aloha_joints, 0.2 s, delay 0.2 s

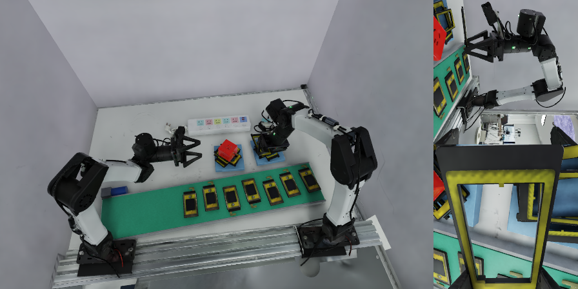R joints 22 108 82 -59 -17 10, 328 -215 109, -3 31 -95, 22 -93 -31, 57. L joints -32 105 44 60 54 -91, 294 55 213, 6 -100 -2, 3 -2 100, 83. Camera -180 -6 967, 55 -1 -84, -6 -100 -3
[-0.556, 1.824, 0.766, 1.045, 0.944, -1.586, 0.88, 0.383, 1.891, 1.438, -1.022, -0.294, 0.171, 0.60]

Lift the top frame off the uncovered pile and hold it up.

[-0.556, 1.824, 0.766, 1.045, 0.944, -1.586, 0.88, 0.390, 1.762, 1.279, -0.768, -0.707, 0.360, 0.43]
